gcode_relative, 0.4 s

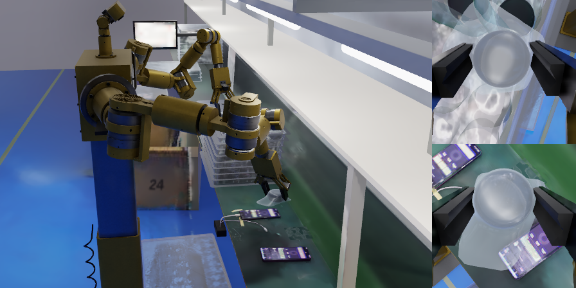R 513 -211 184, 34 38 -86, 76 -65 1, 55. L 444 489 266, 10 -32 -94, -95 -31 0, 56. Camera 83 -1766 958, 13 93 -34, 99 -14 0

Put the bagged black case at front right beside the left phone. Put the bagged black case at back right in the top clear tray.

T1 G91 G1 X20.3 Y100.8 Z-45.0 A0.0 B0.2 C-0.3 S38.4
T2 G91 G1 X0.0 Y0.0 Z0.0 A0.0 B0.0 C0.0 S38.2
